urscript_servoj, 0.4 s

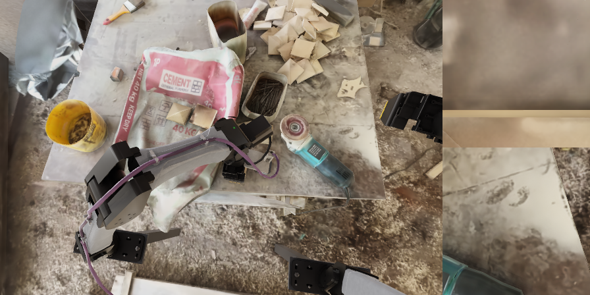R joints -11 87 99 -73 0 2, 344 -376 290, 47 -9 -88, -22 -98 -1, 93. L joints -49 130 98 -53 4 45, 283 -38 13, -1 -11 -99, -100 7 0, 70. Camera 110 -46 716, 30 10 -95, 14 -99 -6
servoj([-0.1907, 1.5264, 1.7258, -1.2719, 0.0063, 0.0329]) # right
rq_move(1) # right
servoj([-0.8605, 2.2751, 1.7084, -0.9283, 0.0769, 0.7808]) # left
rq_move(64) # left

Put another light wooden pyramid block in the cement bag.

servoj([-0.8071, 2.1024, 1.6295, -0.9296, 0.0714, 0.8626]) # left
rq_move(176) # left
